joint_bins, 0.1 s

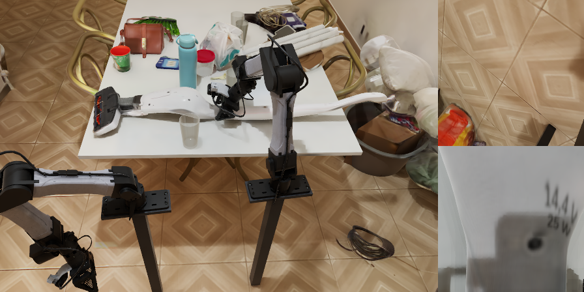R joints 8 108 67 -31 -32 -71, 373 -87 39, 17 55 -82, 98 -15 11, 87. L joints 101 158 54 -4 -32 -15, -120 404 -246, -46 -36 -82, 80 24 -55, 94. Camera -647 102 907, 68 -13 -72, -16 -99 3

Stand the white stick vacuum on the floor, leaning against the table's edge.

128 130 128 131 128 128 230 128 128 128 128 128 128 255
